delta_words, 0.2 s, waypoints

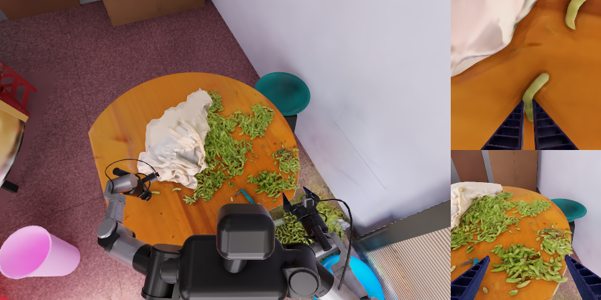R 350 1184 432, -28 25 93, 96 -1 29, 103. L -378 1396 494, 27 94 21, 62 0 -79, 14. Camera 1408, 2 88 48, 100 -2 0

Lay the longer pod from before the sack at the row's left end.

L left 1 up 1 away 1 tipaway 0 close 4
